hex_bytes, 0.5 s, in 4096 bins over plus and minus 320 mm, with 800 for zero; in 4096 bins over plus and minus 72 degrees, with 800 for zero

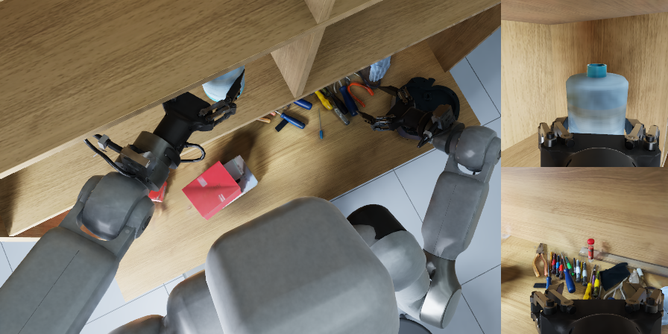R 312 1115 364, -60 60 54, 67 1 74, 89. L -48 678 286, 48 18 86, 87 1 -49, 79. Camera 1326, 0 99 16, 100 0 0

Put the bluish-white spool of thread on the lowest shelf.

8008008008008008000007708018157FF7FE7FF555
